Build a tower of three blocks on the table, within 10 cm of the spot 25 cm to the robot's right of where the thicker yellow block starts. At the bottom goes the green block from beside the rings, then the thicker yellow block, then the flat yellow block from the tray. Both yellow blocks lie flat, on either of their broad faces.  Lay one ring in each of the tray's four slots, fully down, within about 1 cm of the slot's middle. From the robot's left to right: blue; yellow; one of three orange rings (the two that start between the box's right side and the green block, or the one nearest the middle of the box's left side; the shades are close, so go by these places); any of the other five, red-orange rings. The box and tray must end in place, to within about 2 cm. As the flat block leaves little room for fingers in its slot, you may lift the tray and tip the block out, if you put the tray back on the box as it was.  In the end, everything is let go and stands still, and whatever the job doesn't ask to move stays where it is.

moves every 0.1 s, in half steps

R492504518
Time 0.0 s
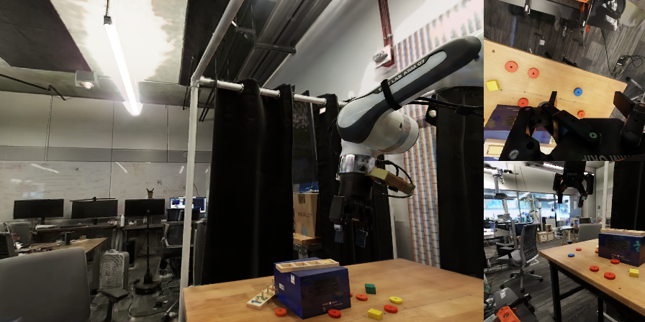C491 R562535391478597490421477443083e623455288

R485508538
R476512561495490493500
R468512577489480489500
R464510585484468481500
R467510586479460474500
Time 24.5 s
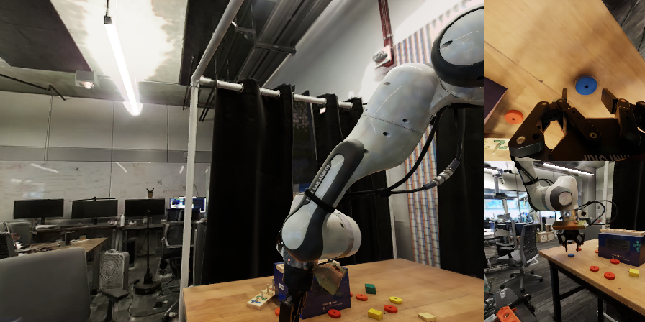C491 R526588407483598510448500415052e593454327

R498514488
R498514488
R496512491
R497506493
R497504493
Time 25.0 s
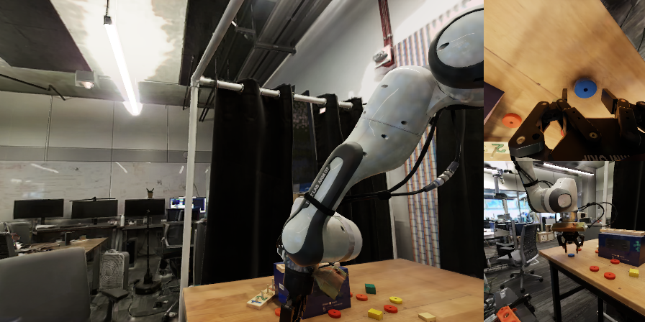C491 R526590406483598510448500415052e592454328

R497502493
R497500493
R498500494
R500500496
hold
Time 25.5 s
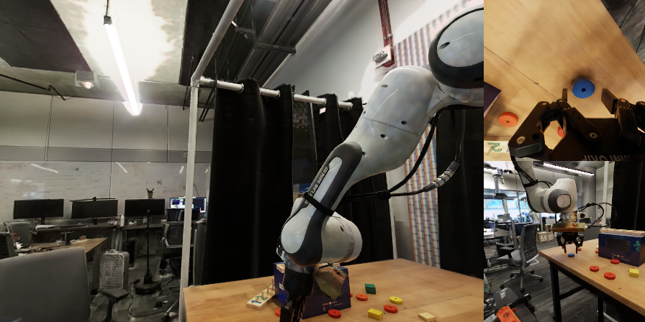C491 R526590405482598510450500413052e592454328

hold
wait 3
R500504500
R499510498
R499514498
R500518500
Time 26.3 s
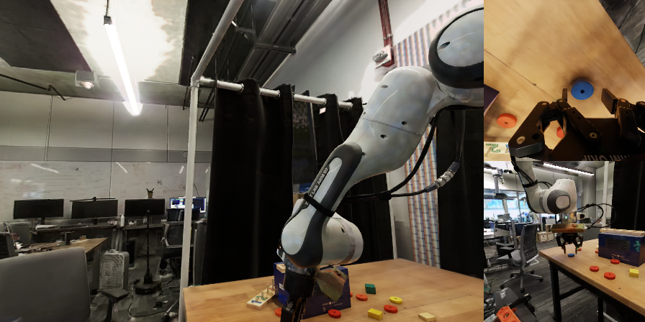C491 R526591405481598510450499413053e592454328

R499516503
R500514504
R500510504
R498506505
R498506505501502497492
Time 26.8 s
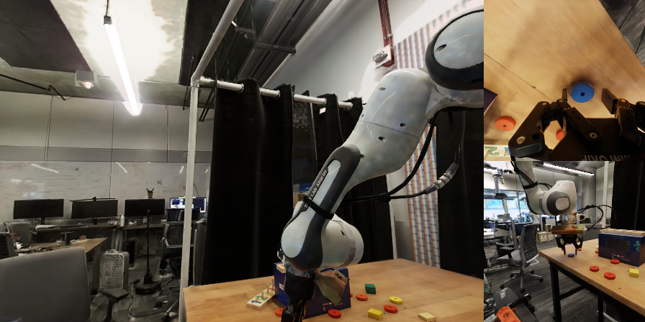C491 R526592405481598510450499413052e591455328

R498504505501502497492
R498504505501502497494
R499504503
R497502503
R497500503
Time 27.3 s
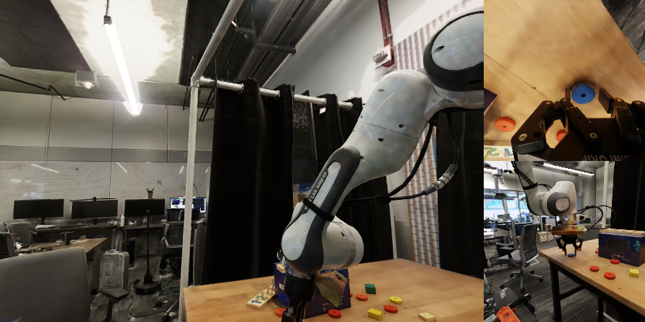C491 R526593405482598511450500413045e590455329

R497498503
R497498503
hold
hold
R500500500498500501460
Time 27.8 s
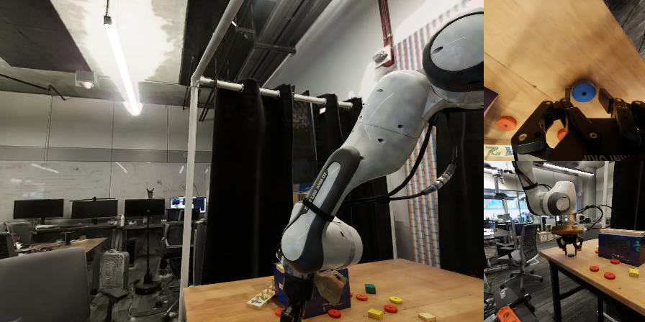C491 R526593405482598511449501414044e590455329

R502500499498498501460
R501500497498498501460
R501502497498498501464
R501502497498498501464
R501500497498498501464
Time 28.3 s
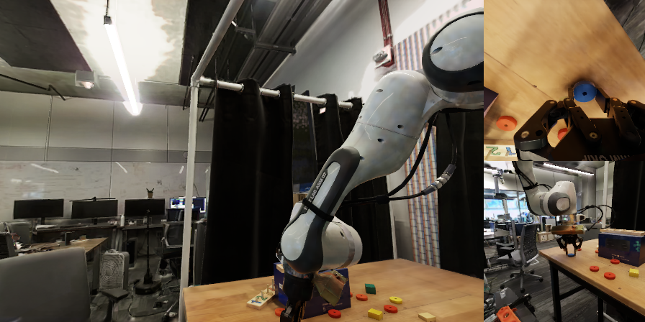C491 R526593406482598511449501414036e590455329

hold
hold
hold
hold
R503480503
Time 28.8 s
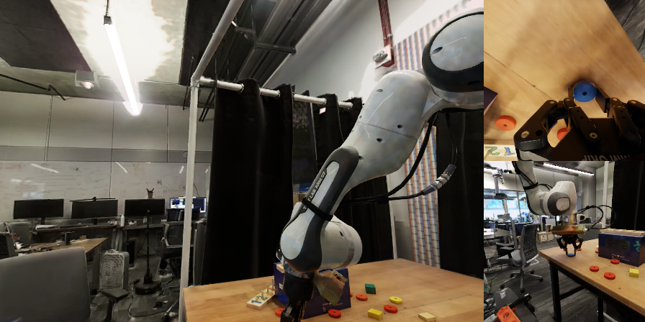C491 R525593405482598510450500413036e590455329

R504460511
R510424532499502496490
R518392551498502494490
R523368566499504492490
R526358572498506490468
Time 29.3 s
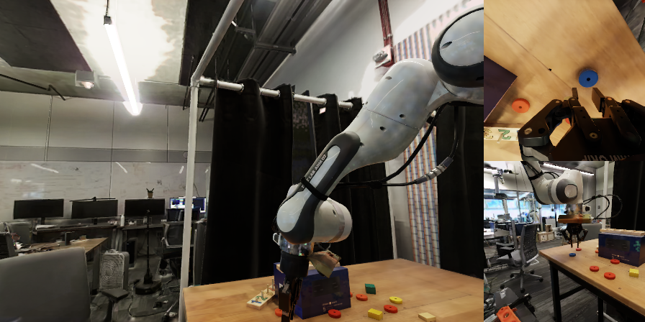C491 R526580413484599507452498413020e594454327

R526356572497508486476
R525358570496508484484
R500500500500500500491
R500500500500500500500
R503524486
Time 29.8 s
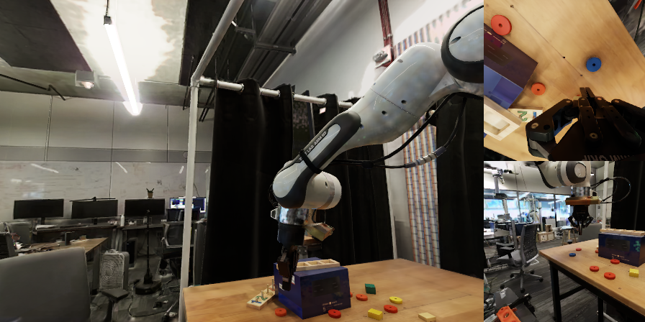C491 R528566418487599503452497412001e597453325

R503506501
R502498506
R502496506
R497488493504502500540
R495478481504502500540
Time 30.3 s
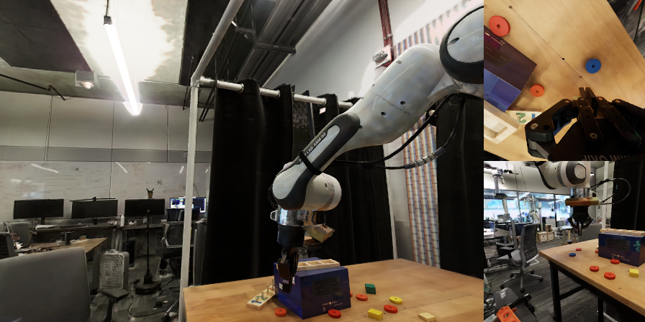C491 R528567418488599503452496412007e597453326

R490498463508502503540
R488518447508504505540
R492548447511508506534
R495566455512510508525
R499550470509510507516
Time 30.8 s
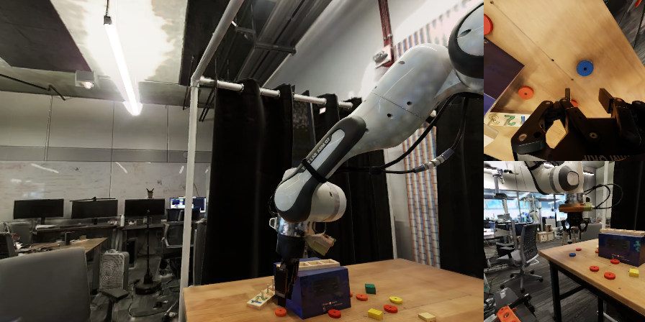C491 R525573411485599506453498412049e597453324

R501548480509510507508
R498544490509510507500
R497536493508508505500
R495536491506508504500
R492534490506506504500
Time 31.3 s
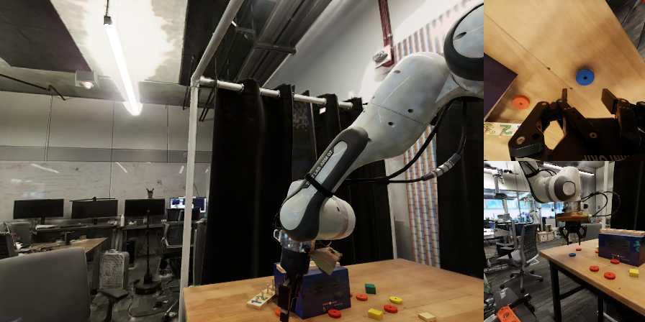C491 R526580410483598509451500413053e596453325

R492528490506506504500
R493526492506506504500
R493524492503506503500
R493522494503506503500
R494516496503504503500
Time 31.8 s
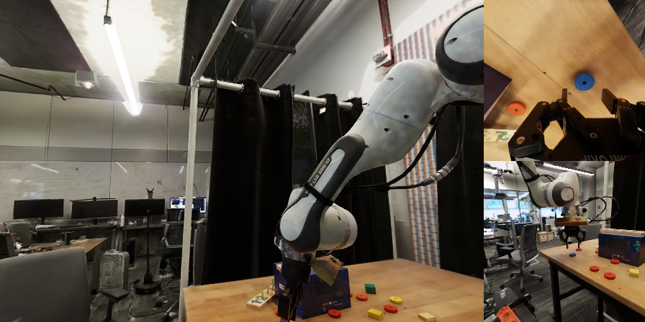C491 R526585409483598510450500413053e594454327

R494516496503504503500
R494516496503504503500
R496514495
R497510497
R497506497
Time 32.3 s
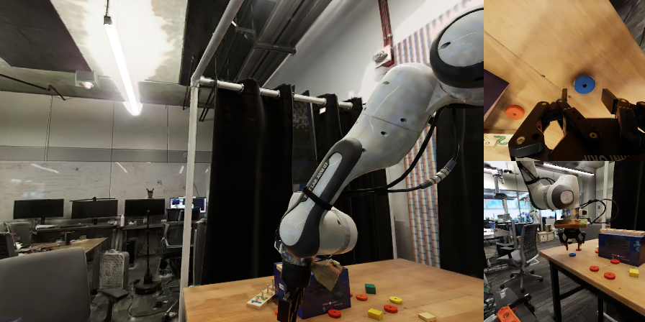C491 R526587408483598510450500414053e593454328

R495502498
R495502498
R495502498
R497502497
hold
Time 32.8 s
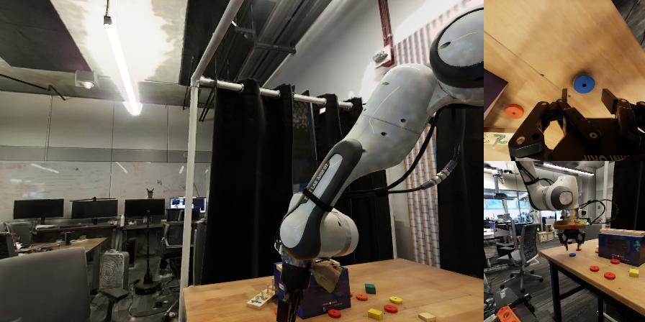C491 R525587408482598512450501414053e592454328

hold
hold
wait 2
R500508496
R500516494
R500524494
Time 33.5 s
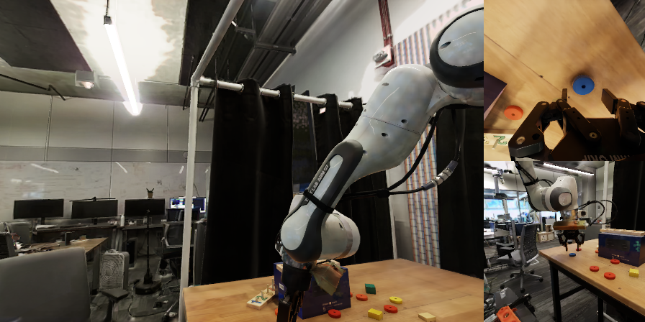C491 R525588408482598512449501414053e592454328

R500528496497500499500
R499528498
R499524503
R497516503
R498510505
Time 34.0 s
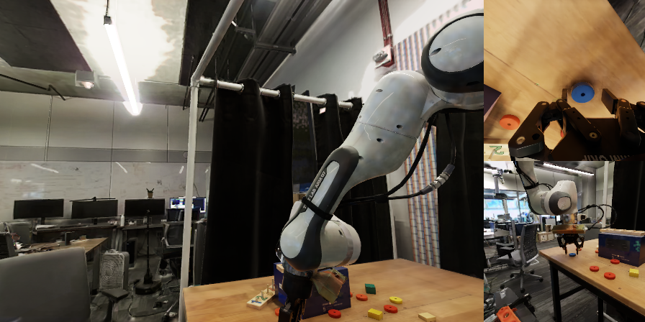C491 R525592407482598511447500415053e590455329

R498506505
R498502505
R498502505500496500492
R498502505500496500492
R498502505500496500494
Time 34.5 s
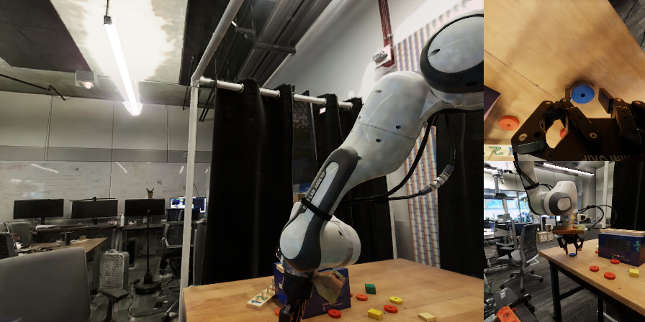C491 R525593407482598511448500415044e590455330

R498502505
R498500505
R498500505
R500500504
hold
